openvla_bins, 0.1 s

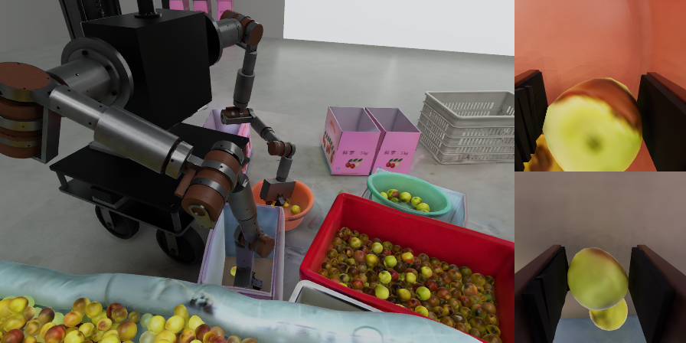R -39 396 1005, 0 82 57, -9 57 -82, 34. L 63 165 1356, -24 90 37, -79 5 -62, 45. Base. Camera 952, 0 -83 -56

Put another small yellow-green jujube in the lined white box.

128 129 129 128 128 128 99 128 129 129 128 128 128 137 128 128 128
